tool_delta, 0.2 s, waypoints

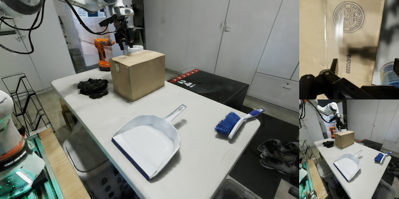R -142 220 908, 18 96 -21, -70 28 66, 89. Camera 460, -2 54 84, 100 3 0

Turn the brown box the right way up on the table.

R491495498505499504500
